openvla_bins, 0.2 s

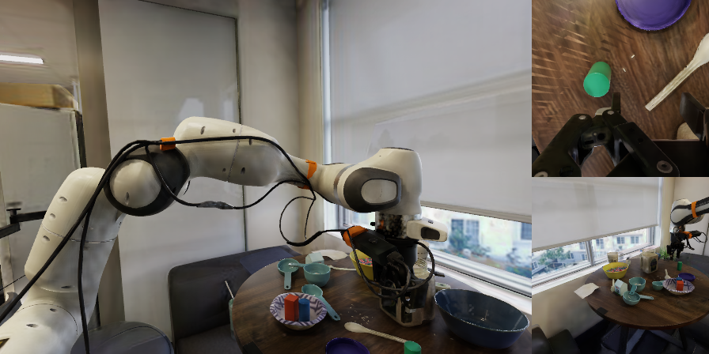R 282 288 559, 2 100 8, -20 -7 98, 59. Camera 439, -3 -100 -7

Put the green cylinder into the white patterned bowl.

131 134 109 128 128 128 169
